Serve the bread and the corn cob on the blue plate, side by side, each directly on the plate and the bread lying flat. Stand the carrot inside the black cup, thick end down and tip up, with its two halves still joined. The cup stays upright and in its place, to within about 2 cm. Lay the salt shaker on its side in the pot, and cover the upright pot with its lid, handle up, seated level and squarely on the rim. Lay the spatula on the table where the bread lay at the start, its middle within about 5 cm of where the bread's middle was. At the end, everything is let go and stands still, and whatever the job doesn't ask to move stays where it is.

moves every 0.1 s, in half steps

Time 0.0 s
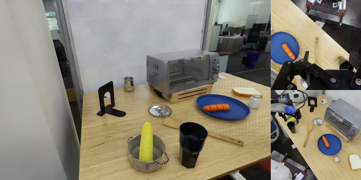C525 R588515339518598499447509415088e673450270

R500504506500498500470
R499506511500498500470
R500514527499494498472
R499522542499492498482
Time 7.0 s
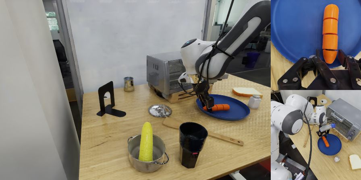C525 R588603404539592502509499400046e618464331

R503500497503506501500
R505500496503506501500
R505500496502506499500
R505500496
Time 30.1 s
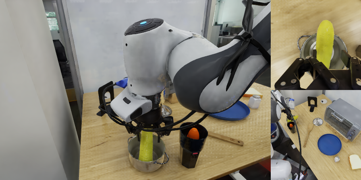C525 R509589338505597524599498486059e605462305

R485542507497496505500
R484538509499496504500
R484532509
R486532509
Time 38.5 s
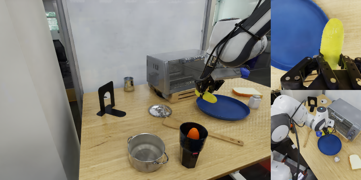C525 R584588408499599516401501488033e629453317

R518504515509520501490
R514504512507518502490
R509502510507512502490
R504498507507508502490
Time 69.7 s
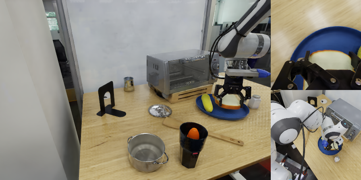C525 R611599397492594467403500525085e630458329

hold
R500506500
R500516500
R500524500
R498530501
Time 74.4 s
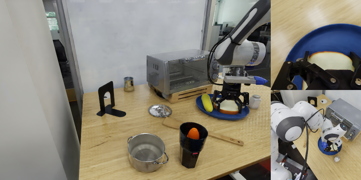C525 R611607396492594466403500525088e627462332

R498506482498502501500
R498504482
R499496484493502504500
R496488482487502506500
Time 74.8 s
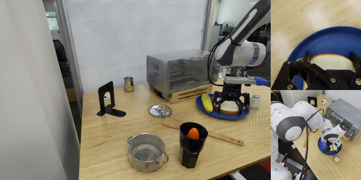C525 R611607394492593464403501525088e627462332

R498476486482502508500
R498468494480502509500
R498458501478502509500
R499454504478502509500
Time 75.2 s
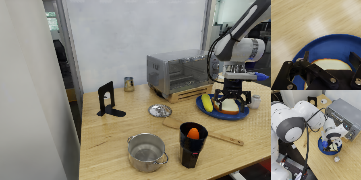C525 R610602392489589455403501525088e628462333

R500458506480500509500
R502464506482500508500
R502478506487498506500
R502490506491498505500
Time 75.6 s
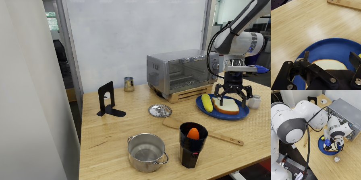C525 R610596392486584448403501526088e629462334

R502498506495498504500
R501502504
R501504504
R503504503
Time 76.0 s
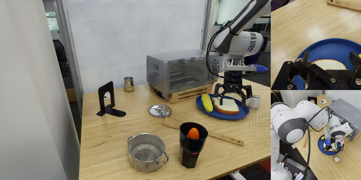C525 R610595392487584447403501526088e629462335

R501502504
R501502504
R501502504
hold
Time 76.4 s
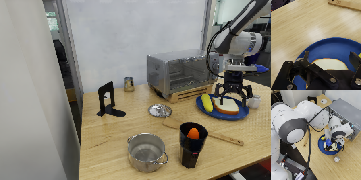C525 R611595392486583446403501525088e629463336

R496502501
R494500500
R493500498
R493500498
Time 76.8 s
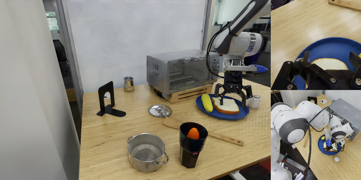C525 R611596392486583446403500525088e629463336

R496500499
hold
hold
hold
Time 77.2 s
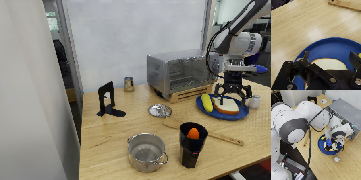C525 R610596392486583446403500525088e629463336

hold
hold
hold
R497496497500496500460
R492494496503494501460
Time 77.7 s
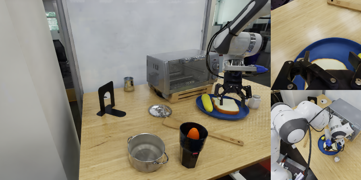C525 R610596392486583446403499525082e629463336

R482488491507484502460
R472482486511476503466
R458476480518466505475
R449474472525458505484
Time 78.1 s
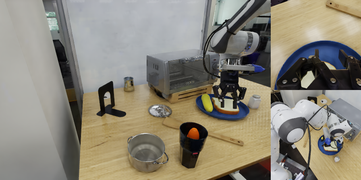C525 R604594391488584447401495514046e628462334

R444478463529452505493
R442480456531448505500
R443484453531448505500
R445488453532448507500
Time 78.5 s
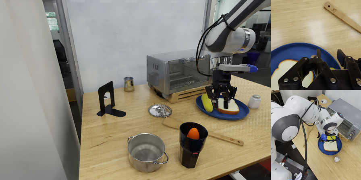C525 R593592387496590456401491489043e627458326

R446490454532448507500
R446492456532446509500
R447492458532446509500
R445492459530446509500
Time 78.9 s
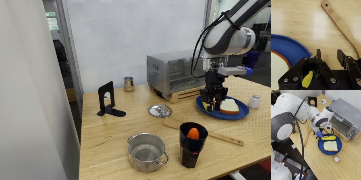C525 R582591381501595469408489463043e628455320

R445494459530446509500
R443496459530446509500
R443498459530448509500
R446498463528450508500
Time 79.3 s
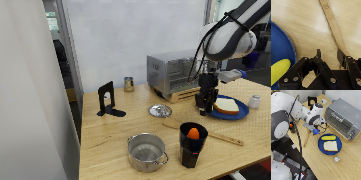C525 R571592376503598481420491440043e627453315

R463496470523460507500
R471498476521466506500
R477498482519470507500
R480498483516472505500
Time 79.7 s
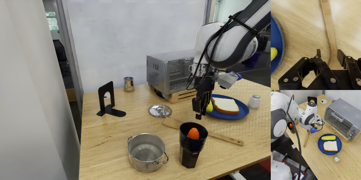C525 R565592373503599490431494428043e627452313

R482498483516474505500
R487496485514480504500
R489496487512482505500
R491496486511484503500
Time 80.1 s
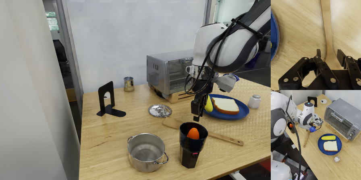C525 R562593372502600494437496423043e626452312

R489496487511482503500
R492496488509484503500
R492496488509486503500
R494496489509488503500
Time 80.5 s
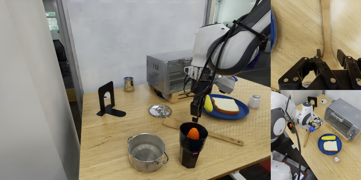C525 R560593371501600496440498420043e626452312

R497496490509488503500
R499496490508490504500
R501496491507492502500
R502494493507492502500
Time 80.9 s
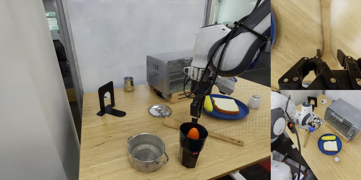C525 R560594371501600497442498419043e626452312

R502494493507492502500
R502494493507494502500
R502494493504494501500
R504494494
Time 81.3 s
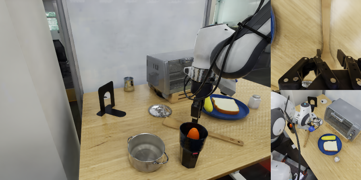C525 R560593370500600499445499417043e626452311

R504496499
R503498503
hold
hold
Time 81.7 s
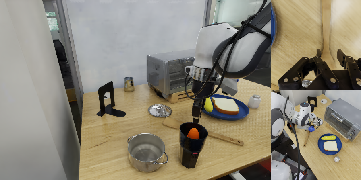C525 R560593370500600500445500417043e627451310

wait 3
R499510498500496500500
R501516497500492500500
R501534497500490500500
R501546497500490500500
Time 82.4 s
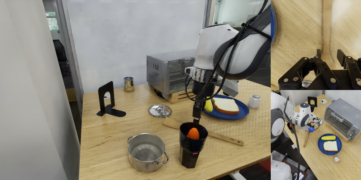C525 R561594369500600500447500415043e627452310

R501552497500490500500
R497542499498492501500
R496538499
R493532498
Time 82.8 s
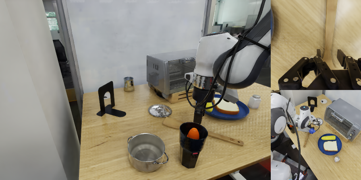C525 R562600369501600501450501413043e624453312

R491530499
R491530499
R491526499
R491526497
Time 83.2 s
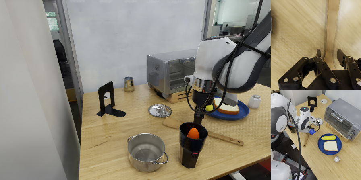C525 R562602369501600501451502413043e622454313

R489526497
R489522497
R489518499
R489514499
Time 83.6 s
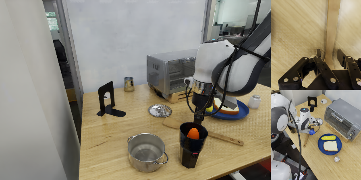C525 R562604369501600501451502413043e620455314

R490510501
R490510501
R490510501
R492508501
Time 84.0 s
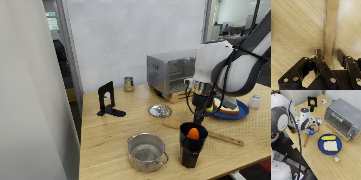C525 R561605368500600500451501413043e620455314

R493506504498502501460
R496504506500500500460
R497502503500500500460
R498500501500500500470
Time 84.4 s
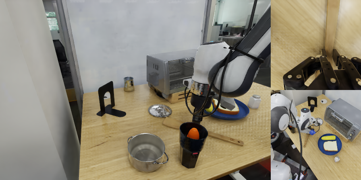C525 R561606369500600500450500413022e619456315

R500498500500500500479
R502498499500500500483
R502498499500500500483
R502498499500500500483
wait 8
R501492497
R503486497
R507468496
R509452495
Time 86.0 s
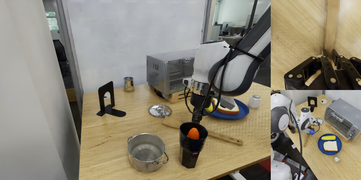C525 R560605369499600500450500413018e619456315

R524418497499496498490
R538390500499494498490
R563378520499488498490
R582380535501484497490
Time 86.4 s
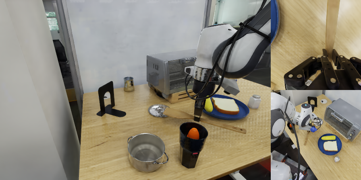C525 R561594371498600500452499412018e627452311

R596404543501482496490
R598430544501482496490
R591452540501482496490
R587466542501482496490
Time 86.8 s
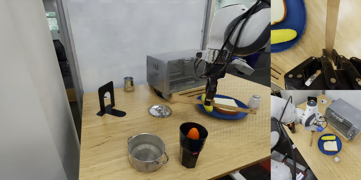C525 R574580380498600500461499408018e639448306

R587472543500482494490
R586476546500484494490
R587478548500484494490
R586478552501484496490
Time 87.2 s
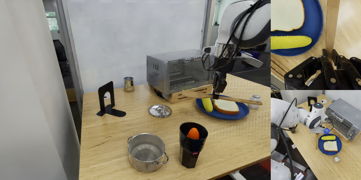C525 R586577388498600500468499405018e643447306

R582478554501484496490
R583480555499484496490
R582482558498484494490
R580484559498484494490
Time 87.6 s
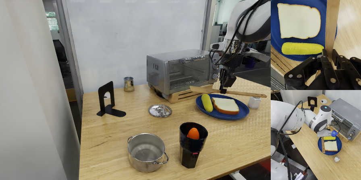C525 R598575397498600500475500403018e646447307

R578488559498484494490
R578492561498484494490
R576496562498484494490
R577502564498484494490
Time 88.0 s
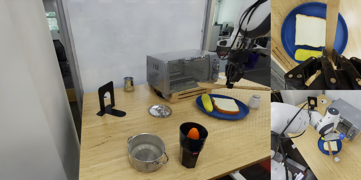C525 R609573405498600501483501401018e647447308

R576504566496486495490
R573506565497486497490
R574508567497486497490
R574510567497486497490
